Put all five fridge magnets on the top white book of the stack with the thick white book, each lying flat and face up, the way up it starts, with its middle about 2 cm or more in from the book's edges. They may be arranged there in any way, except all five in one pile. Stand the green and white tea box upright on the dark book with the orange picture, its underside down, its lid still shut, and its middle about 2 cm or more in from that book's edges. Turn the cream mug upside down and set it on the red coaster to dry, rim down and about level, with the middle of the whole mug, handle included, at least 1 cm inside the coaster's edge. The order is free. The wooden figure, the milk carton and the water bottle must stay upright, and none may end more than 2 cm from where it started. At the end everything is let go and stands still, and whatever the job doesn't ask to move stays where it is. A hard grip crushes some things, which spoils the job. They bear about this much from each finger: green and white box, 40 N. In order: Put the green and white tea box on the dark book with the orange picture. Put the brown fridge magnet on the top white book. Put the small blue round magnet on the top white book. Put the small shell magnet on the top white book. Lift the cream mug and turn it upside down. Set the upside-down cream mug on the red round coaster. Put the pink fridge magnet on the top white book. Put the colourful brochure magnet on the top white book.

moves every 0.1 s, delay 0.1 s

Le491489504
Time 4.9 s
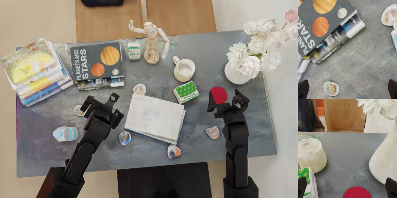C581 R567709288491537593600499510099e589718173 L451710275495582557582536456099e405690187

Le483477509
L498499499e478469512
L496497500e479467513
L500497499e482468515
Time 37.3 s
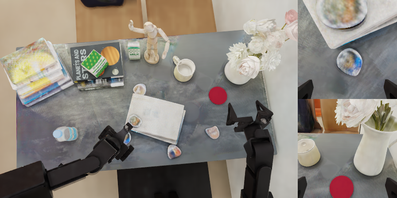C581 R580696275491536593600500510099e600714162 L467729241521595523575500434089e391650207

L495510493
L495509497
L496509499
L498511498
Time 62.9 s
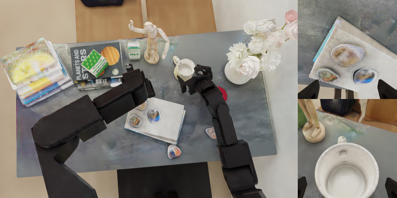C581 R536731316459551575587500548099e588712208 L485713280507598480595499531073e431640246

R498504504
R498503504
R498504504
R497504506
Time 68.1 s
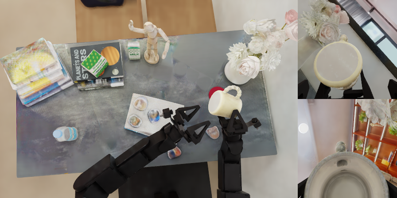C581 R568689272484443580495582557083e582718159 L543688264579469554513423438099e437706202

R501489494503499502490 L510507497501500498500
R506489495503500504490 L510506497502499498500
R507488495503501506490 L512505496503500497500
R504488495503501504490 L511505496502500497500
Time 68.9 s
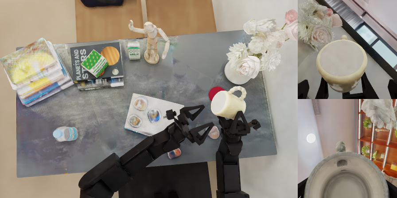C581 R568687271488440579488580559083e582718159 L546688263577462552509426433099e441707203

R504494497 L504504498
R503494497 L503502499
R502495498
R501498499
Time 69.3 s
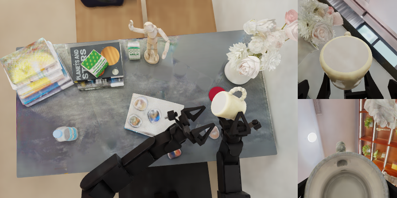C581 R568685270487439578488579560083e583718158 L547689263577463552509426434099e442708202

hold
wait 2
L508495506
L517491513
L521486516
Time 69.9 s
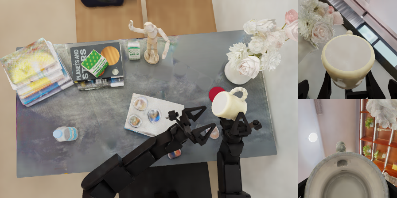C581 R569685270488439578488579560083e583718158 L550689263577463553509425434099e444708203

L518485517
L513489514
L510492512
L508492510
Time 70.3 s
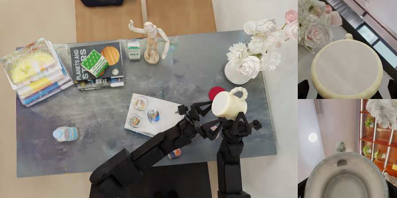C581 R569685270488439578488579560083e583718158 L556685268577462552509426434099e451707208

L504493508
L503494507
L504494507
L506493508
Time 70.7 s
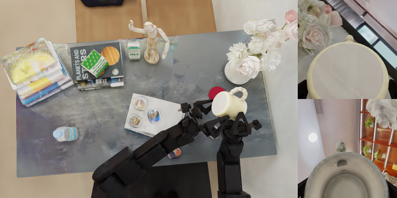C581 R569685270488439578488579560083e583718158 L558684269577463552509426433099e453707209

L506492507
L505493508
L503494506
L501494505
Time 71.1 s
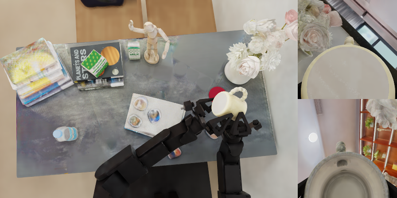C581 R569685270488439578488579560083e583718158 L561683271577462552509426433099e455706211

L499495504
L499495504
L499495504
L499496503500500499460
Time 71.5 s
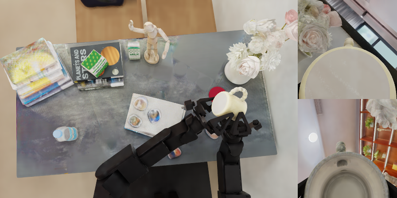C581 R569685270488439578488579560083e583718158 L561682271577462552509426433099e455706212

L499499501500500500460
L499499501500500500460
L499499500500500499460
L500499500500500500460
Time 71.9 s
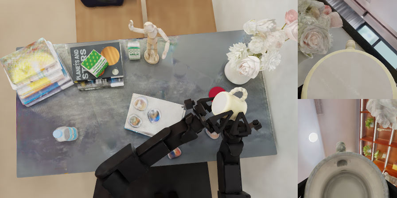C581 R569685270488439578488579560083e583718158 L561683272577463552509426433087e455706212

hold
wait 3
R501500500500500500518
R500500500500500500518
R500500500500500500517
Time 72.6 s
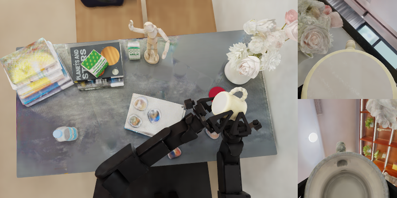C581 R569685270488439578488579560097e583718158 L561684272577464553510426434087e455706212

L499497500
L499497500
L499497500
L499497500
R501507491 L499498500
R502514482 L499498500
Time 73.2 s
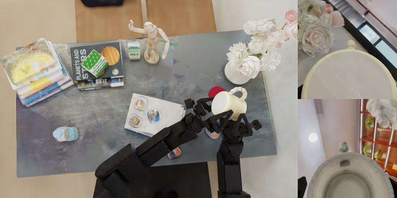C581 R569684269488437577488578562099e584718156 L561683272577464552510426434088e455706212

R504525475
R504529472 L499500502
R508523479496500500500 L497504501501500503490
R511515487496500500500 L496508500502500507490
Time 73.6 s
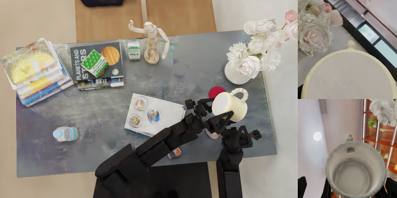C581 R571692259489438577488578561099e586716150 L561683272578464552510426434088e454705213

R520498494498501499500 L499513501504500513490
R528487499497501499500 L502517502506501517490
R531476502 L505516502505502516490
R530470504 L506516502505502514490
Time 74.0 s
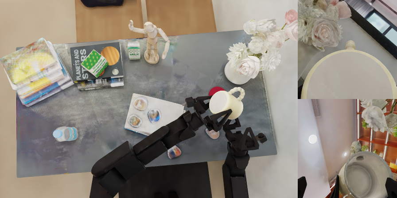C581 R580690259488442580488581557099e593713147 L562689274583478551524432431088e452703216

R527472506501501499500 L505518503505501513490
R526470506502501499500 L506524507504501515490
R525467505504500499500 L506529510504501517490
R519472504504500500500 L504523509504500514490
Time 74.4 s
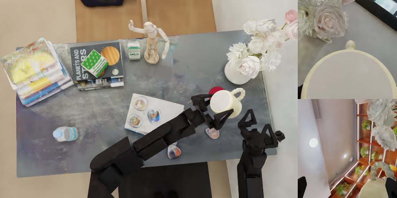C581 R590681262488442581488581557099e602710148 L564695276587491548535442426088e452699221

R514476504504500500500 L505526511504500515490
R512479503503500500500 L508532511506502518490
R508484502 L509536515506502520490
R504489500 L512535516506501519490
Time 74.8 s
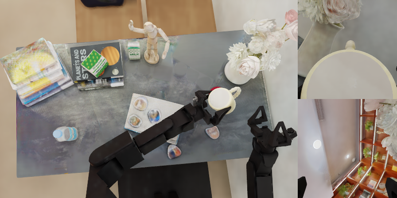C581 R594674263487440579488580559099e607709150 L565707281588509547546457422088e454694227

R501496500 L515531514507502518490
R502496500 L517532512507502519490
R502497500 L514532514507502520490
R502497500 L513531512507502518490
